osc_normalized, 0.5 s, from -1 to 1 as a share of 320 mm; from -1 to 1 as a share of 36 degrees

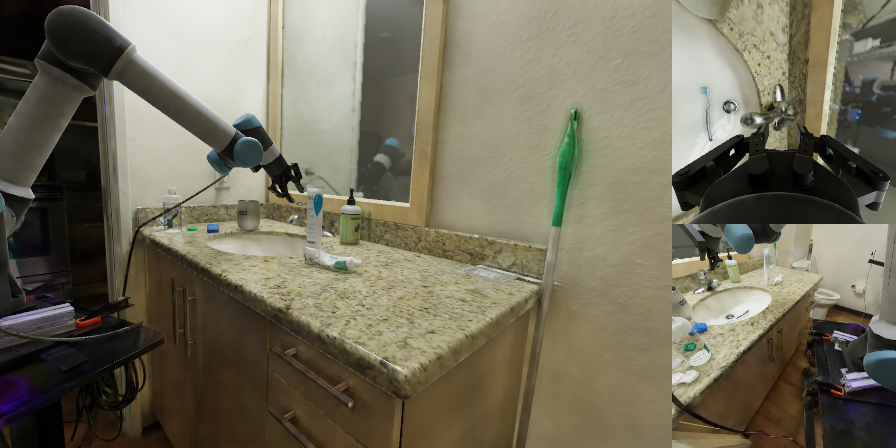R 730 -264 151, 61 -26 -75, 69 -29 67, 43. Camera -273 -846 222, 91 39 -15, 40 -92 4

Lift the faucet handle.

[0.014, -0.009, -0.031, 0.000, 0.000, 0.000, -0.02]
